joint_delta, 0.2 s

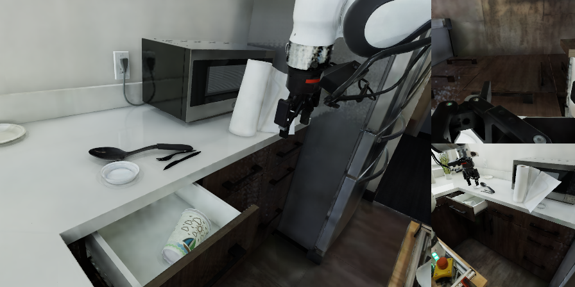R joints 27 -20 -6 -140 -17 118 31, 412 105 167, 4 -22 -97, 2 98 -22, 88. Camera 150 671 386, 62 -66 -43, -69 -72 11

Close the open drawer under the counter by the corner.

R587583500473463628632500
